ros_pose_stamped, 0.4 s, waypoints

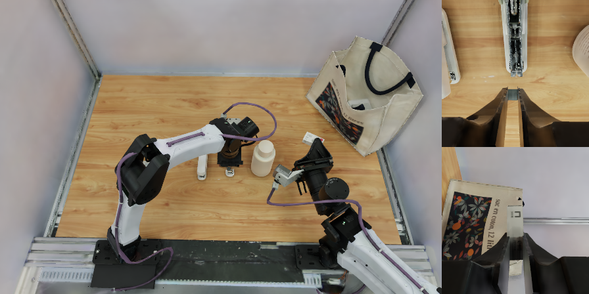R 269 -245 235, 97 22 -1, 1 0 100, 15. L 280 -1 73, 33 -1 -94, -1 -100 1, 11. Camera -174 10 970, 50 2 -86, 2 -100 -1
right_pose: {position: {x: 0.2692, y: -0.2446, z: 0.2349}, orientation: {x: 0.443, y: 0.554, z: 0.552, w: 0.438}}
right_gripper: {position: 0.0148}
left_pose: {position: {x: 0.2802, y: -0.0008, z: 0.0728}, orientation: {x: 0.986, y: -0.003, z: 0.166, w: 0.004}}
left_gripper: {position: 0.0115}

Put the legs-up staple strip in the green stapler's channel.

right_pose: {position: {x: 0.2692, y: -0.2446, z: 0.2347}, orientation: {x: 0.443, y: 0.554, z: 0.552, w: 0.438}}
right_gripper: {position: 0.0117}
left_pose: {position: {x: 0.2946, y: -0.0063, z: 0.0779}, orientation: {x: 0.986, y: -0.002, z: 0.167, w: -0.004}}
left_gripper: {position: 0.0096}
